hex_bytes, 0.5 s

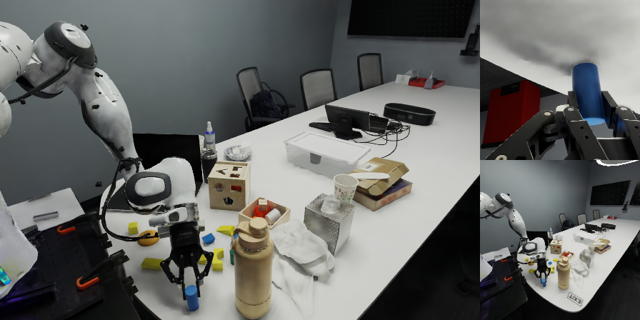R -128 601 478, 16 75 -64, 98 -2 22, 30. Camera 648, -1 44 90, 100 1 0

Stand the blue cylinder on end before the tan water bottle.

8018007FC8058087FCFF2
